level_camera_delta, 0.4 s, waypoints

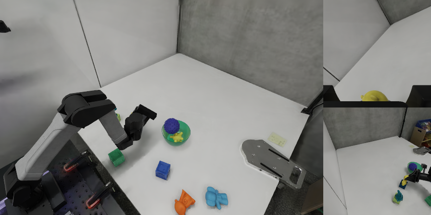R -124 630 606, 6 12 99, 83 54 -12, 36. Camera 741, 1 69 73, 100 -1 0

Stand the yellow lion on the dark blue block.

R503505504502498497495
